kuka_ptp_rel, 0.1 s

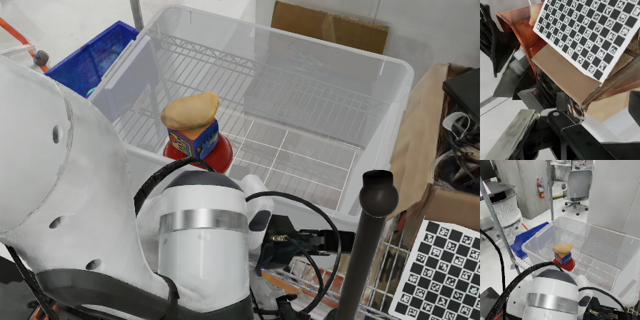R joints 8 11 -29 -139 -133 141 97, 529 -291 245, 55 -73 -41, 12 56 -82, 62. Camera 158 -296 907, 53 27 -80, 45 -89 0

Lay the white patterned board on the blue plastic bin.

PTP_REL {A1 -0.96, A2 3.85, A3 0.81, A4 1.91, A5 -0.13, A6 -1.77, A7 4.63}
GRIP(52.4)
